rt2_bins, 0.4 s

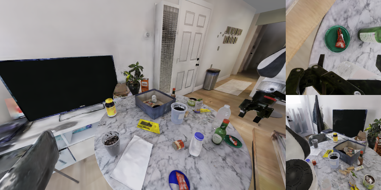R 211 -172 154, 12 39 -91, 74 57 34, 88. Camera 331 531 529, 65 -61 -45, -69 -72 -3

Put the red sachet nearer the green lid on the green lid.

0 128 128 128 128 128 128 0
